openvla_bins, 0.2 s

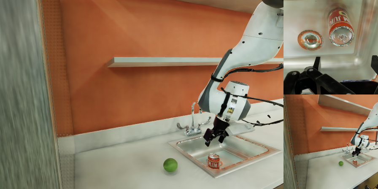R 371 255 804, -9 89 45, -93 9 -36, 83. Camera 434, -4 -99 -14

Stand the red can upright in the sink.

128 128 128 128 128 128 253
